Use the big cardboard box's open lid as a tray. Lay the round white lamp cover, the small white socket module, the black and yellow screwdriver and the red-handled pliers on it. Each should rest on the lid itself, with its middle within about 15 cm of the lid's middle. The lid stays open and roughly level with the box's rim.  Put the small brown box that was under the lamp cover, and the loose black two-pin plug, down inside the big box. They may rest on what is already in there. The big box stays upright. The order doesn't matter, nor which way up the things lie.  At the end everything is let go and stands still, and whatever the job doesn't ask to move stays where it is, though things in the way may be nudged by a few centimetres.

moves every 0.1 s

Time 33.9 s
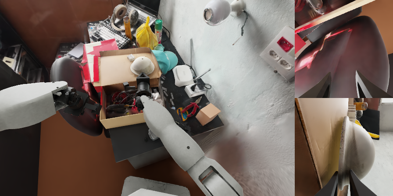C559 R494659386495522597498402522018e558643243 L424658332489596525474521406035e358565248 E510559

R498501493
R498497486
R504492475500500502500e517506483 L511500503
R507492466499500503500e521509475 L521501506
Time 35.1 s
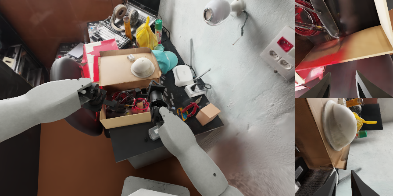C559 R509649365487527596521407529020e572650221 L443659337487596524471519406035e368585257 E510559

R517495484498499506500 L529496510e517525510
R520500484498500506512 L526501510e518526509
R522498479497499510512 L526510509
R526492474497499512507 L533516507
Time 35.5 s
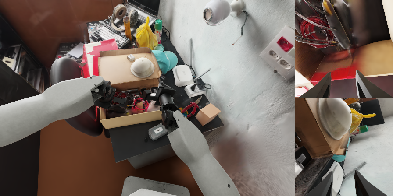C559 R518647358483528595533411532031e577650212 L453662341487596524471519406035e375595262 E510559

R517499482498499506500 L527506506
R517503483498499506512 L524503511
R519502478497498510512 L523509512
R527497474498499511507 L530514512500499499500e529529510
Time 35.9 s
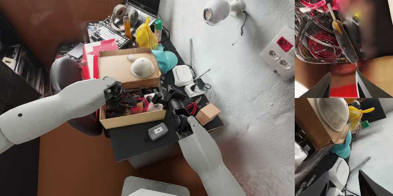C559 R527646351479529593543417535042e581650203 L462665345487596525471520406035e382602266 E510559

R518502481498500506500 L526509504e522524504
R516506481497499506512 L519511503500499498500
R518504477497498510512 L513519501
R526499475499499511507 L514521505500498500500
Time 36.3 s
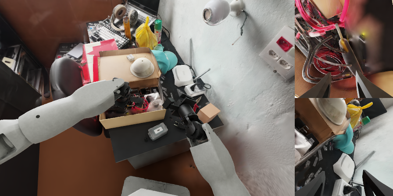C559 R536647344474529592553424538053e585649193 L469671347488596524473520406035e389610268 E510559

R518506482498500506500 L512512503
R514509481498499506512 L508503500e509511497
R517506478498498510512 L503498501e505508495
R527504475498499512507
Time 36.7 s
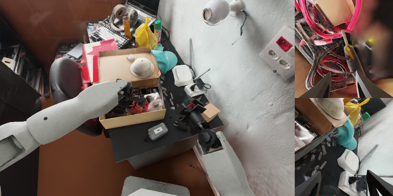C559 R544649337470527591562433541065e588647183 L470673348488596526474522406035e392613267 E510559

R517508481498500506500 L503502496
R514510481498499506512 L503500498
R517509478498498510512 L501498501
R527508477499499512507 L501498501
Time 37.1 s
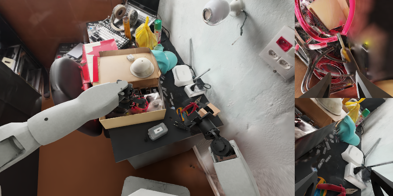C559 R553651330466525590569442543076e590644174 L471673347488596525474521406035e393614267 E510559

R517509483498500506500 Le504506495
R514512483498499506512 Le504507494
R517512480498498510512 L501502498
R528512479499499512507 L500502497
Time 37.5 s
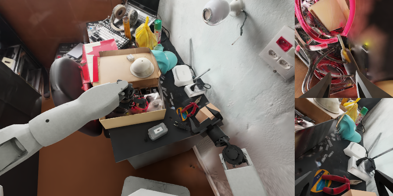C559 R561654324461522590576452544087e592642167 L471674347488596524474521406035e393615266 E510559

R517514484498500506500 L499498501
R514515485498499506500 L499497502
R518515484498499510500e508491487 L499498501
R528517483499500512500
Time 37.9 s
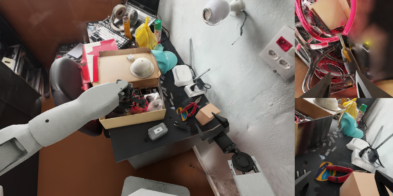C559 R569660318458518589581464546088e595639162 L471673347488596525474521406035e394616266 E510559

R519515487498500506500
R516517490498499506500 Le504505496
R518517491499498510500 Le504505496
R528523491499499512500 L502501498
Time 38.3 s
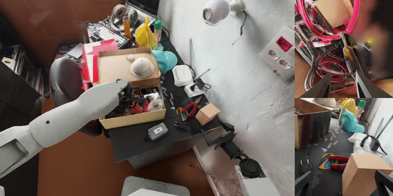C559 R577667314455515588584476548088e597637160 L471673348488596525474521406035e394617265 E510559

R519515495499500507500 L501501498
R515516500499500506500 L499498502
R516517503500499509500 L499497502
R520520505500500509500 L500498501
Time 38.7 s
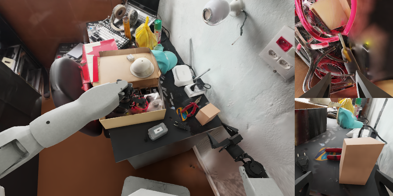C559 R585676313453511587586487549088e598638163 L471673347488596525474521406035e394617265 E510559

R516516504500500507500
R510510508500500506500
R505507511500500505500
R502504511501500504500 Le503503496
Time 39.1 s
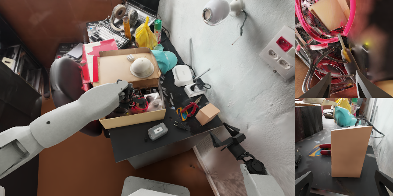C559 R590680316452508587587494548088e599640168 L471673348488596525474521406035e395617265 E510559

R500503509501500504500 Le503504496
R498504506501499504500 L501501498
R498503506501499503500 L501501498
R500502506500500503500
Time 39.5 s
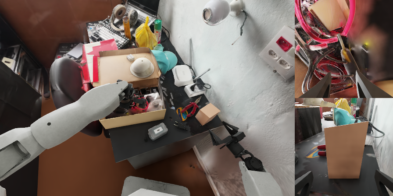C559 R591682319451506587587498549088e599641171 L471673347488596525474521406035e395618264 E510559

R499502507500500503500 L499498501
R498502505 L500498501
R497501503
R498499500
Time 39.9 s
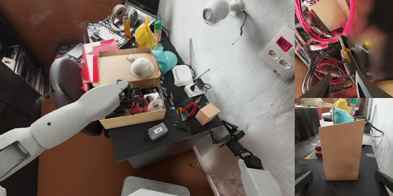C559 R591683321451505587587500549088e598642173 L471673347488596525474521406035e395619264 E510559

R498499500
R497499499
R498499499
R498499500
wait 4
L497513500500502500500
L493527500500504500500
L494534499
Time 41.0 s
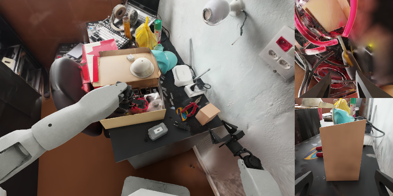C559 R591683321451505587587500549088e598642173 L470679348489596526471522407035e396620262 E510559

L496533497
L501522500
L502513501
L501506501
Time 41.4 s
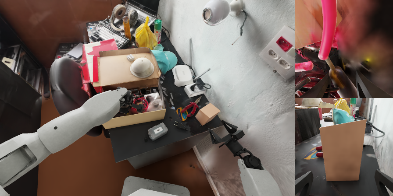C559 R591683321451505587587500549088e598642173 L469688348488596524471520407035e397622260 E510559

L501502500e504504496
L501500500500500500494e503504496
L501501499500500500494
L501501497499500500489
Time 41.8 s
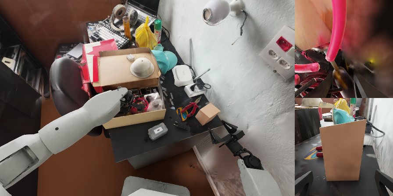C559 R591683321451505587587500549088e598642173 L469688349489596525471521407029e399623259 E510559

L500500499500500500489
L500499500500500500489
L499499501500499500490
L500499501500499500492
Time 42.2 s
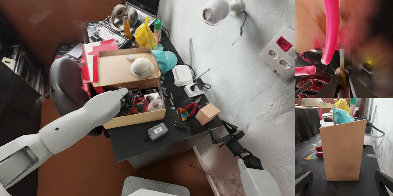C559 R591683321451505587587500549088e598642173 L469688348489596525470521407014e399624259 E510559

L500499500500500500493
L500499500500500499495
L500499500500500500495
L497493492500500500504
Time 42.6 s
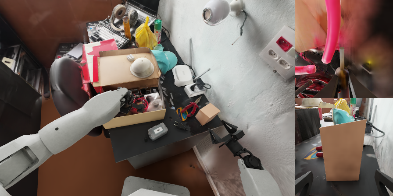C559 R591683321451505587587500549088e598642173 L470688348489596525471521407014e398623259 E510559

L494486485
L493468486
L494453490
L499444495
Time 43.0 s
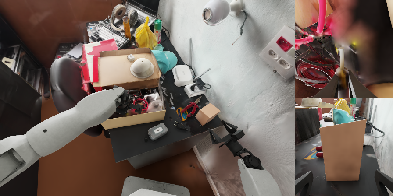C559 R591683321451505587587500549088e598642173 L468676342489597522471518406014e392619258 E510559

L501439503
L499460507
L498483506
L498498502
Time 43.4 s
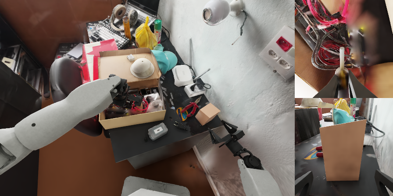C559 R591683321451505587587500549088e598642173 L468662344489596525470521407014e390614262 E510559

L499503497
hold
L500497502
L500497501
L500498501
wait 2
L499496511500504500500
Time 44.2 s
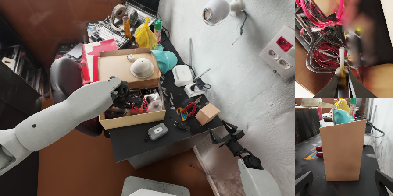C559 R591683321451505587587500549088e598642173 L468663343489597524469520407014e390614262 E510559

L498494523500509500500
L497488534502513500500
L498483539502514499500
L498485531501511499500e499486518
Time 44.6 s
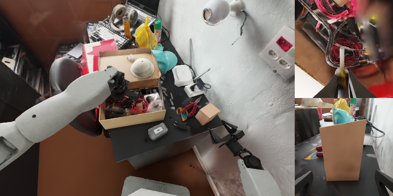C559 R591683321451505587587500549088e598642173 L467660355495597525454520413014e390612267 E510559

L498485531502511500500e500485519
L496484534501514500500
L496484531501511500500
L496484533502511500500
